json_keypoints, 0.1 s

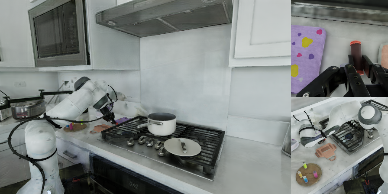R 399 -507 26, -55 -39 -74, -54 84 -5, 19. Camera -811 -56 465, 82 -54 -17, -55 -84 -1
{"arm": {"points": [464.4, -459.5, 114.8, 409.1, -523.1, 27.2, 388.3, -490.6, 25.3]}}

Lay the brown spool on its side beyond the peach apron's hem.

{"arm": {"points": [474.2, -461.5, 108.9, 411.7, -513.1, 19.8, 400.8, -496.2, 20.0]}}
